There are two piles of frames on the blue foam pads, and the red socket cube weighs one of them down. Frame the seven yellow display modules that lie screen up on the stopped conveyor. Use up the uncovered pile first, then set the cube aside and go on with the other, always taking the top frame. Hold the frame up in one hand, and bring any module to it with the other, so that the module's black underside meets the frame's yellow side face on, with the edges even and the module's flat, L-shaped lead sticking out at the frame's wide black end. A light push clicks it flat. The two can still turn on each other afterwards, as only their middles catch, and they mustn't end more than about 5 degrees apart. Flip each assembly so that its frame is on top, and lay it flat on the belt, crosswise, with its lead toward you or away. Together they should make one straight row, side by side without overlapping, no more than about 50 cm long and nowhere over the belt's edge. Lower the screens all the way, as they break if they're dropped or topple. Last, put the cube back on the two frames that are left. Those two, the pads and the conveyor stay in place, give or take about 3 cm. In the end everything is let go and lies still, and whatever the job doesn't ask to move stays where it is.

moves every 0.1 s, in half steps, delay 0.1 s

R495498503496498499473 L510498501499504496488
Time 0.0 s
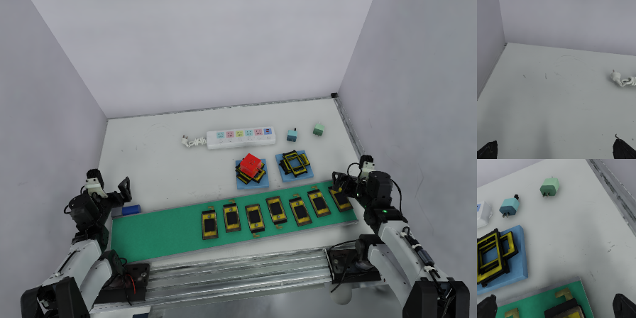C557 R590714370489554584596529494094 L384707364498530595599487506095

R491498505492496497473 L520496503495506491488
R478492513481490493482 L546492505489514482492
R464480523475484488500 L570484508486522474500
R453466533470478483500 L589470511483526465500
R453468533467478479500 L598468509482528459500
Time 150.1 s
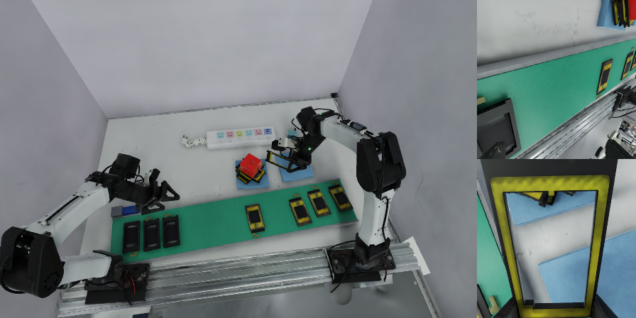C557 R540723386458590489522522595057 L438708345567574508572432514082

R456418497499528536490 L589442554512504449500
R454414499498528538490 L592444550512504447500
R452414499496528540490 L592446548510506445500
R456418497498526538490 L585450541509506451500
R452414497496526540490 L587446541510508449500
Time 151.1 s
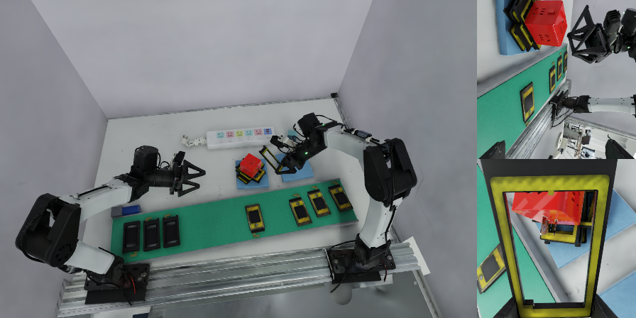C557 R529717379433574489541548577057 L463699361593535514534406509082

R452408497494522544490 L582432530516510450500
R448404498491522545490 L583426529518510448500
R455408501496518542490 L567430522517508456500
R451404501494518544490 L568430518518508462500
R447400500491520547490 L566422518519506466500
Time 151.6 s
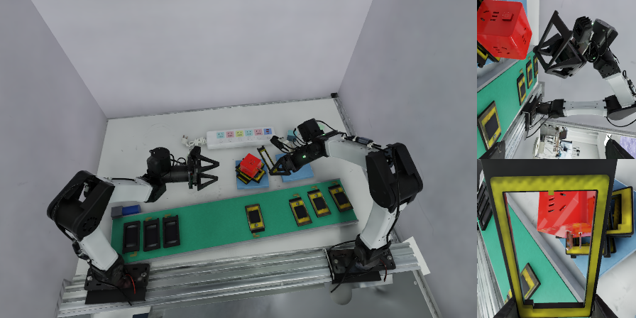C557 R523714376422562490543565563057 L476697367598514513513401509082

R444396494484522550490 L560430517520504473500
R441392491482522554490 L551450512515502480500
R438384495480520554490 L529464506512500488500
R438382495480520556490 L517468507510500489500
R438378495480518556490 L513470508509500491500
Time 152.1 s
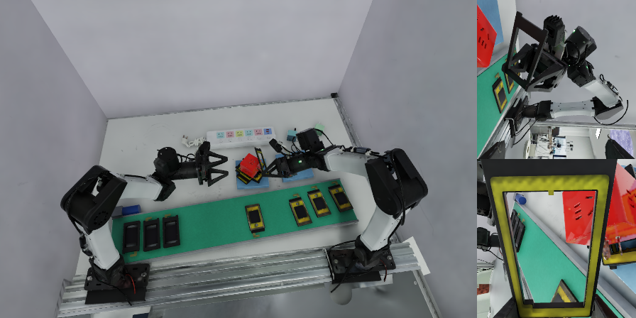C557 R515711371411545492539583540057 L483692368599504511504400505082

R439376491478518555490 L513470506509500491500
R439370491478516555490 L513472506509502491500
R439366491478514555490 L513472506511502492500
R441370489478514553490 L512476504509502493500
R445380492478512549490 L506486499507502497500
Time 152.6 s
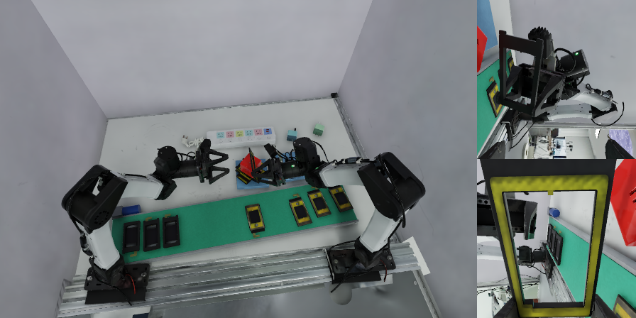C557 R505704365403524494523596513057 L484690369599501511501400502082

R460400500484512538490 L502496498
R466412509491512531490
R472418514498512526490
R470426514502512525490
R472434514505510521490
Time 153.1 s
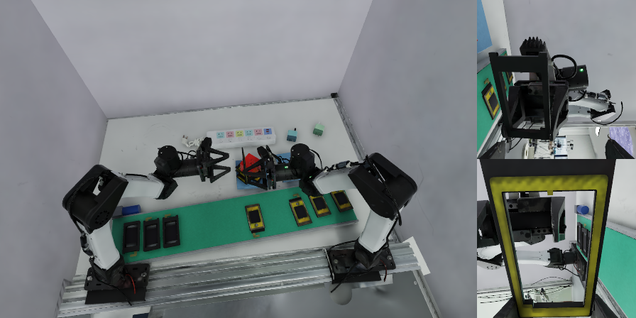C557 R497697360401510494510599495057 L485688369599500511500400500082

R475434517509510522490
R477432519513510520490
R477428521515508520490
R475428520517508519490
R476426523517508519490
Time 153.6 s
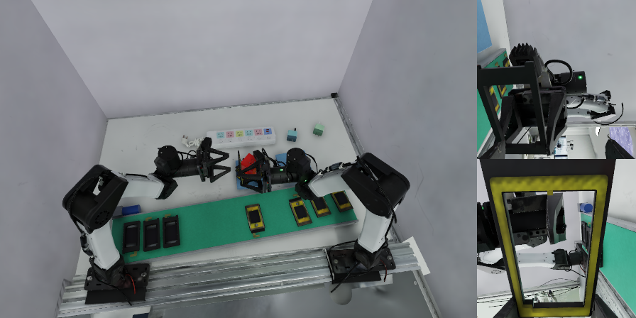C557 R493699359401509495509599489057 L485688369599500511500400500082

R482424526519508519490
R486422528521508519490
R490424529521508519490
R490424527521508519490
R490424527521508519490
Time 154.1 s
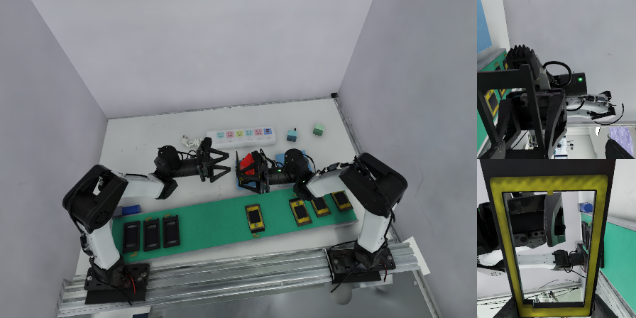C557 R492698359400508495509599489057 L485688369599500511500400500082

R493430523520506517490
R498446514514504512490
R501466506509502507490
R504478503505502505490
R504486501
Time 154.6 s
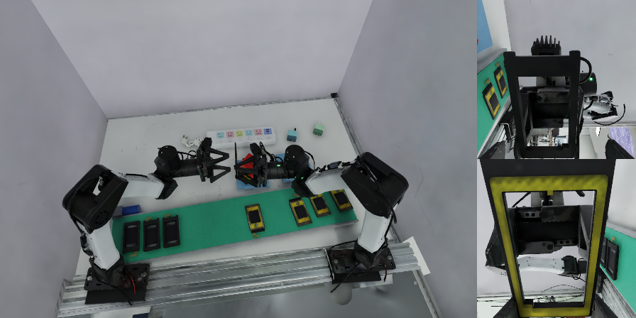C557 R490690362400501498501600497057 L485689369599500511500400500082

R504494503
hold
R502504500
R502504500
R500504498
R502504500
R500504498
R500504498
R500504498
R502504500
R502504500
R500504498
R499504494 L503498496
R495504491498498498490 L505496495
R494506487498496498490 L509494491502502498500
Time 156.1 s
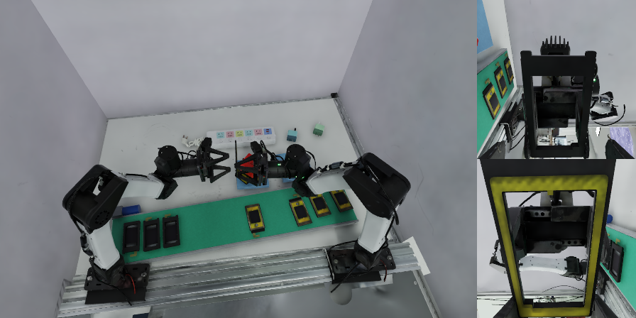C557 R491688362400500499500600499057 L485689369599500511500400500082

R490506482 L512494488
R490508482 L512492488
R489508480498494498490 L514492486502504498500
R489508478498494498490 L514492486
R489510480498494498490 L514494486502504498500
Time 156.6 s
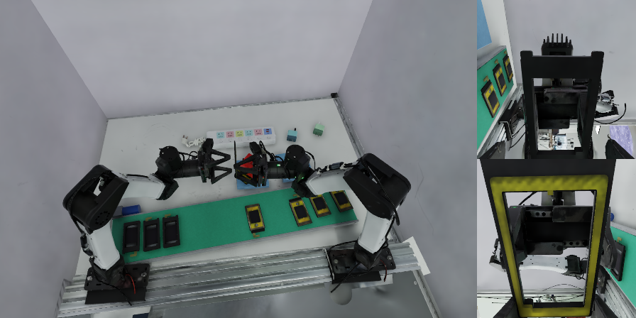C557 R490688361400500498500600499057 L486688368600500509500400500082

R489508478498494498490 L514494486
R489510478498494498490 L512494488
R490508482498494498490 L509494491
R492510485 L507496493
R494508487 L505496495
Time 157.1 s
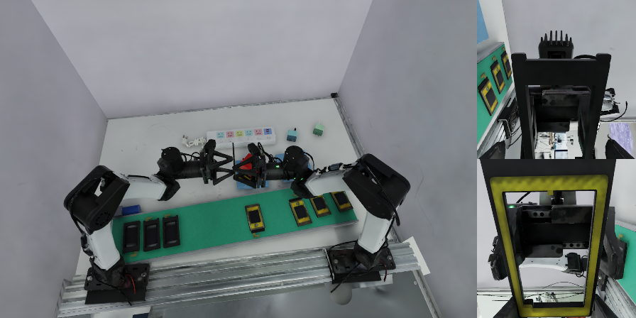C557 R489688359400500496500600499057 L488688366600500508500400500082

R494508487 L505496497
R494510487 L505496497
R494508487 L505496495
R496508489 L505496495
R497508493 L503496496
R498508498 L500496500
R500508500 L498496500
